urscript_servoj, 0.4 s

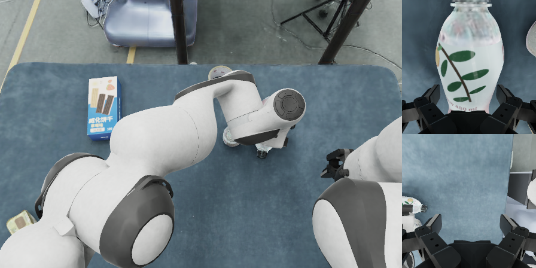R joints 0 -40 -1 -153 0 112 45, 327 -255 296, -2 1 -100, -100 1 2, 85. L joints -15 56 -28 -84 54 145 77, 625 -211 28, 33 -8 -94, 23 97 -1, 85. Camera 215 -7 867, 40 2 -92, 2 -100 -1
servoj([-0.0013, -0.6963, -0.0199, -2.6772, -0.0024, 1.9562, 0.7776]) # right
rq_move(0) # right
servoj([-0.2553, 0.9692, -0.4917, -1.4701, 0.9418, 2.5364, 1.3509]) # left
rq_move(0) # left

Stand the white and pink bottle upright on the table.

servoj([-0.2513, 0.9597, -0.4948, -1.4780, 0.9407, 2.5342, 1.3586]) # left
rq_move(1) # left
